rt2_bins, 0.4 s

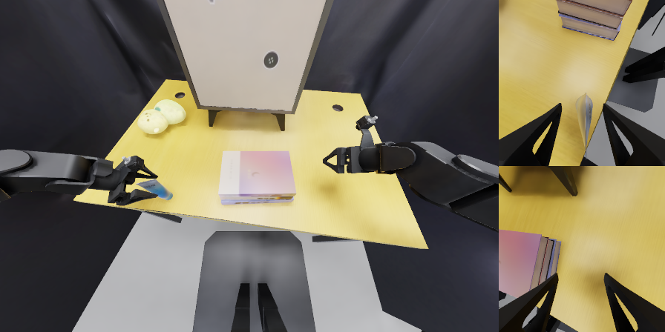R 450 -244 137, 48 27 -84, 17 -96 -21, 70. L 383 324 95, 16 -51 -85, -95 -30 0, 64. Base. Camera 221 24 503, 50 0 -87, 0 -100 0

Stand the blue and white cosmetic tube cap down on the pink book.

0 128 128 128 128 128 128 75 127 128 127 128 129 129 130 128 128 128
